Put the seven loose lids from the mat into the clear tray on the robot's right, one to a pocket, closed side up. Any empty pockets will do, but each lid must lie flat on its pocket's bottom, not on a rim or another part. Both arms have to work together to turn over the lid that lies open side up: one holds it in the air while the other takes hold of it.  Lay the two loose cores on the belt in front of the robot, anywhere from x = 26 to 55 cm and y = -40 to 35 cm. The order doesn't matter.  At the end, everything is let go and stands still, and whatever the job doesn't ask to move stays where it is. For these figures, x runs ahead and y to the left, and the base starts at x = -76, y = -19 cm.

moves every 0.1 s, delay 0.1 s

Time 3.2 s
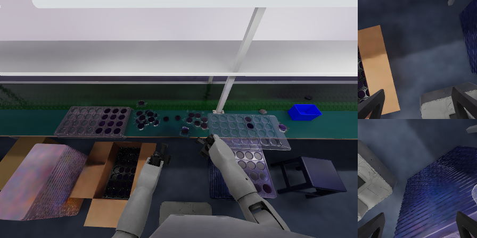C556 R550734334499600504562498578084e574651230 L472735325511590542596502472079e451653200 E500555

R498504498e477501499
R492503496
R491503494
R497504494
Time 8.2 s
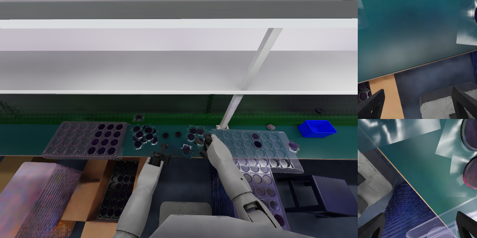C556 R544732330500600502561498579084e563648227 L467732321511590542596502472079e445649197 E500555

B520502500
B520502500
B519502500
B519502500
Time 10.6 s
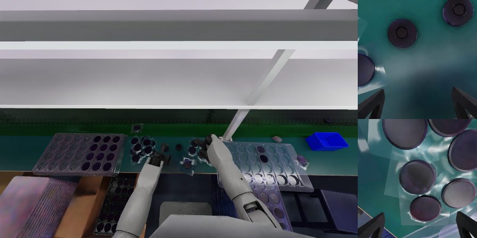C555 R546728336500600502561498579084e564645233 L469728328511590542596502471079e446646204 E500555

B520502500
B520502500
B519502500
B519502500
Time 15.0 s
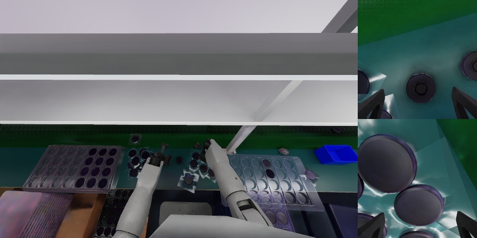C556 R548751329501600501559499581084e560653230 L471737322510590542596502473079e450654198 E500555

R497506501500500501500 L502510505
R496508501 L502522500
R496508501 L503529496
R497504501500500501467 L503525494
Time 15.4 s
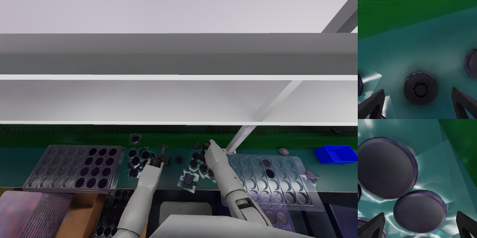C556 R548753329500600501559499581084e559652231 L471744321510590541596501473079e451654199 E500555

R498501501500500501466 L502518493
R500491501500500500481 L501508497
R500482501500500500489 L501502499
R507472498501500500489
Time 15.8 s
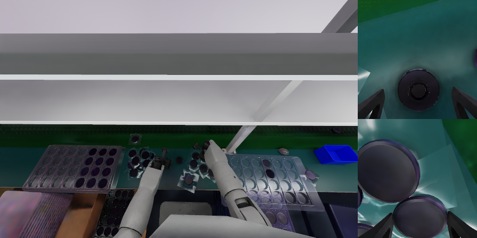C556 R546752329498600500559501580062e559652231 L471750318510591541596501473079e452655199 E500555

R514468496502500500489
R520471493501501500490
R530485487501502501490
R536495484503503502490e510504473
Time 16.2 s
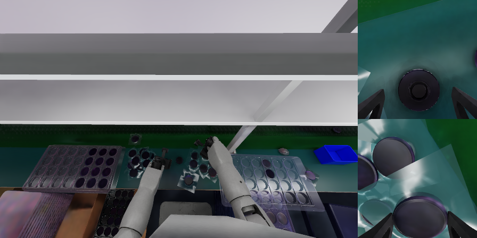C556 R549739330496600503560500580062e564654225 L471750319510591541596501473079e452655199 E500555

R539500480503504503490e507504470
R525503481
R519502483501501502490
R525500485502502503490
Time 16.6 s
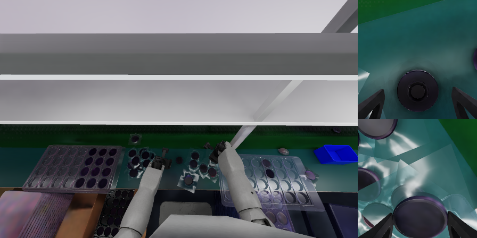C556 R562740321492600505563501577062e569655215 L471750319510591541596501473079e452655199 E500555

R535499485503503503490
R530501488502502501490
R529502486502502501490e505500484
R528501484502502503490e505500482
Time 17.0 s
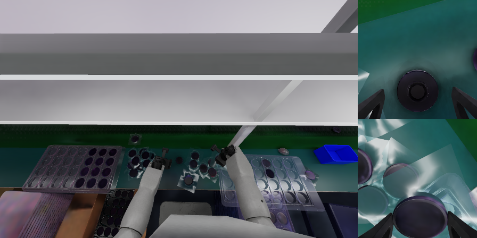C556 R575739318490599510566499575062e572655208 L471750319510591541596501473079e452655199 E500555

R530501482503503504490
R521502486501502503490
R524501485501502502490
R530500486503502503490
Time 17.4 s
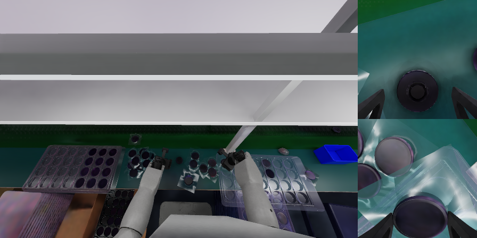C556 R582739313485598513569501573062e574655203 L471750319510591541596501473079e452655199 E500555

R536499484503503503490
R529501486
R523505486501501501490
R518506488
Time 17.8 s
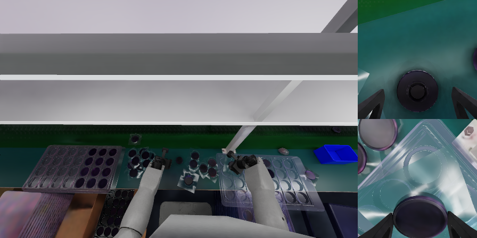C556 R595739308482597518571500570062e578654198 L471750319510591541596501473079e452655199 E500555

R519506488501501501490
R517505490501502501490
R516505489
R512504492e511498494
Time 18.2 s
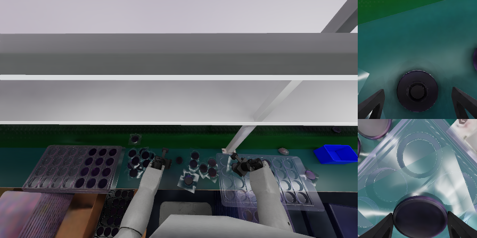C556 R601740305480596521572500569062e580654196 L471750319510591541596501473079e452655199 E500555

R507505495e509498497
R507506496
R504507495
R503508496
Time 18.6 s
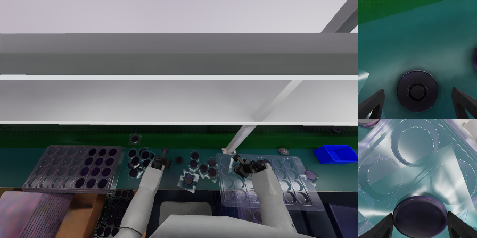C556 R603742304480596521573500569062e582654195 L471750319510591541596501473079e452655199 E500555

R502508496
R502506497
R501503498
hold
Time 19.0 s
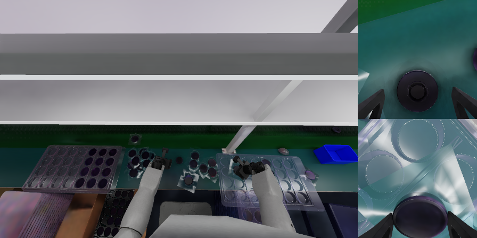C556 R604745302480596521572500569062e582654195 L471750319510591541596501473079e452655199 E500555

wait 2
R502505498
R504509496
R504510496
R503508498
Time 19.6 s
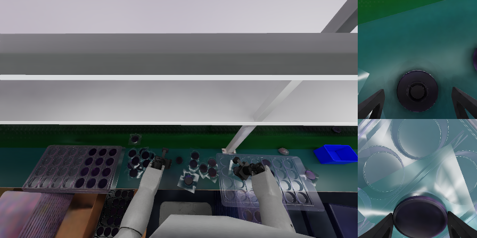C556 R604747301480596520572500569062e582654195 L471750319510591541596501473079e452655199 E500555

R504504499
R507502498
R509501497500498500490
R510501496500496500490
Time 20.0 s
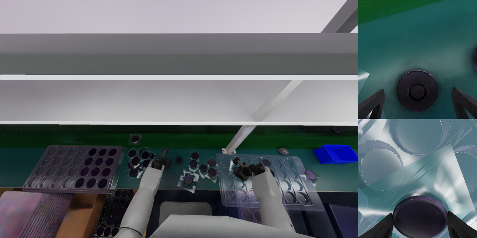C556 R605749301479596521572500570062e583654196 L471750319510591541596501473079e452655199 E500555

R509500496501493499490
R507501497501490497490
R507501498500488495490
R507501498499488494490
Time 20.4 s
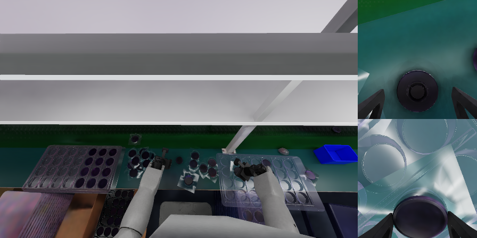C556 R606748301477595520562498578062e586653196 L471750319510591541596501473079e452655199 E500555

R508501498497489492490
R507501498494490490490
R507502498493491489490
R506502499492492489490
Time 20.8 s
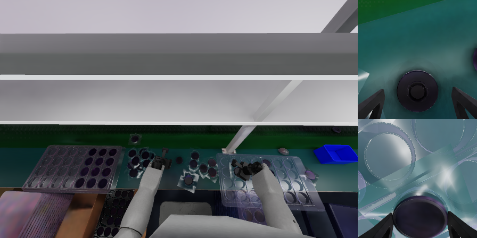C556 R606749300486598512549497587062e590652198 L471750319510591541596501473079e452655199 E500555

R505502500492494489490
R506503499492495489490
R505503500496497493490
R505502501499499497490
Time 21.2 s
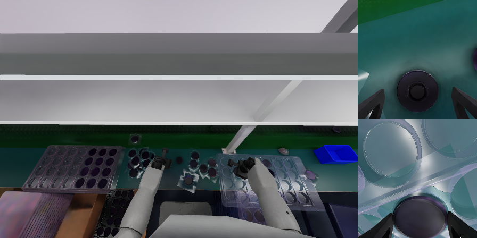C556 R605750301496600502543500590062e592652201 L471750319510591541596501473079e452655199 E500555

R502502500
R500502500
R501503499
R501503499
R502503499
R503503499
R503503498
R503503498
R502503498
R502503499
R502502499500500499514 L500505501
R503502499500500499514 L500509501
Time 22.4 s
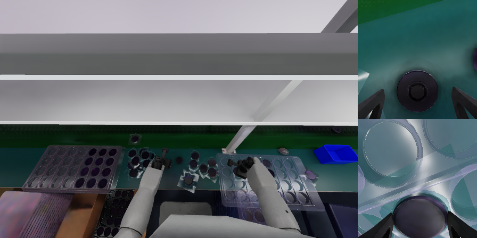C556 R605750301497600501543500590064e593652201 L471750319510590541596501473079e452655200 E500555

R502494498500500499511 L500512501
R501485497 L500512501
R488482497 L501507502500500499463
R477480504 L501502501500500499463
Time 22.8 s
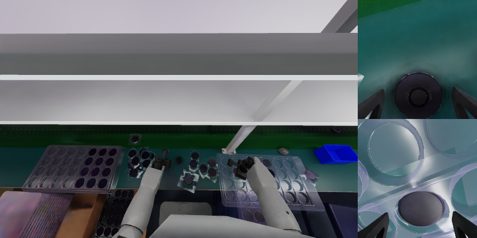C556 R605746300498600501544500590074e592652200 L471755319510591541596501473065e453655201 E500555

R473482505 L501500501500500500478
R469490505 L500494501500499500489
R464496506 L501488501500499499490
R459499507 L501485500500500499490
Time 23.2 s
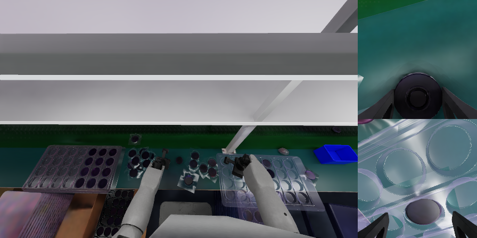C556 R596741302499600502543499590074e590652199 L471753320511590541596501473054e453655202 E500555

R471499505 L500490500
R473497507500500500506 L496485503
R470497507500501499506 L494478507
R465497509e489502507 L491470513
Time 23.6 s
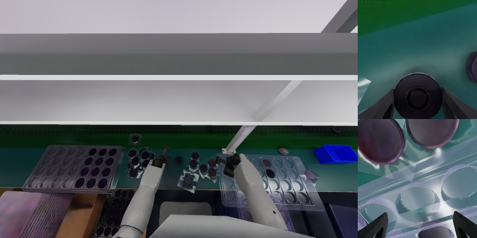C556 R583742303499600501543500590078e584654200 L472747321511590542596501472054e452655201 E500555

R470498506e492501506 L492480510500499500490
R472498507 L489490518501498500490
R472498508 L486497527
R465497509 L484496536500498500490
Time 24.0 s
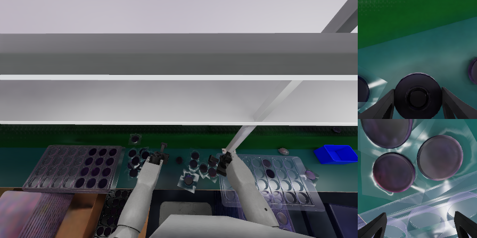C556 R571742306500600500544500590079e579654203 L468741327511591541596501474054e450655204 E500555

R471497507 L487494530
R469498506 L486495530500498500490
R469499506 L486499531500498499490
R465499508 L483501534500498500490
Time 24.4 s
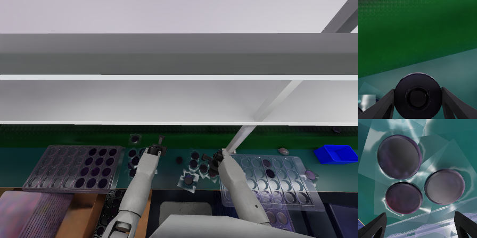C556 R559741308499600500543500590079e574655205 L464739340510590542597501476054e450655215 E500555

R472498508 L486500525
R474504503 L487498528500498500490
R479512500e477500502 L486498533
R477517497500501500500e475500503 L483499537500498499490
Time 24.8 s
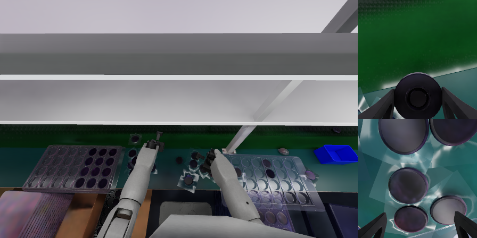C556 R549743309500600501543499590079e567655207 L459742349508591541597501478054e449653225 E500555

R479511497 L488496529
R485508496 L487497529501498500490
R496509497 L486501532
R500510497 L484504534499497500490
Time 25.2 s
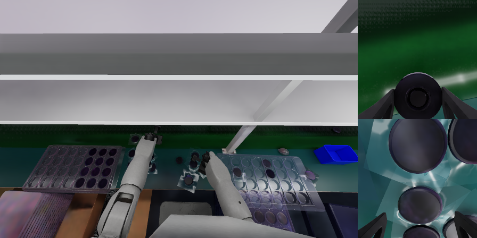C556 R543748308499600501544499590079e562655208 L454741361508590542598501479054e449650238 E500555

R501508497 L488501525
R500503499 L492503525
L493512520
L493517513
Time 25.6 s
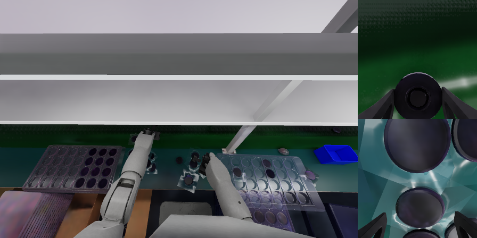C556 R544750307499600501544500590079e562655208 L449743370506590543598502482054e449647249 E500555

L497512513
L499509511
L500505509
L501504506
